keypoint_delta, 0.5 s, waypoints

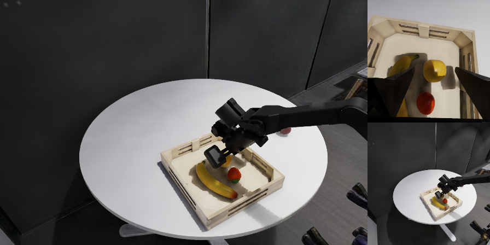R 112 534 583, -27 83 49, 81 -8 58, 86. Camera 600, -2 57 82, 100 4 0

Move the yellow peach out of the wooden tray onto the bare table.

R499534508499499498498499499
